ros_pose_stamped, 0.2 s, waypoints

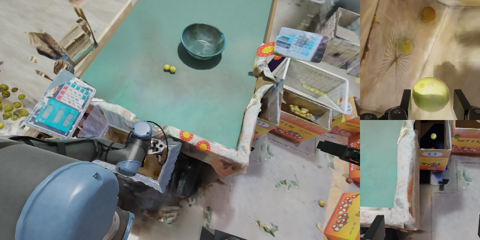R 377 -367 826, 49 1 -87, -3 -100 -2, 87. L 273 191 331, -19 4 -98, -94 -31 17, 43. Camera 146 36 1240, 40 3 -91, 28 -95 9
right_pose: {position: {x: 0.3771, y: -0.3673, z: 0.8263}, orientation: {x: -0.967, y: 0.016, z: -0.254, w: 0.007}}
right_gripper: {position: 0.0874}
left_pose: {position: {x: 0.2733, y: 0.1911, z: 0.3315}, orientation: {x: 0.804, y: -0.587, z: -0.088, w: 0.039}}
left_gripper: {position: 0.0426}

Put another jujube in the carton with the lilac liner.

right_gripper: {position: 0.0875}
left_pose: {position: {x: 0.2763, y: 0.1907, z: 0.3736}, orientation: {x: 0.805, y: -0.588, z: -0.069, w: 0.030}}
left_gripper: {position: 0.0582}
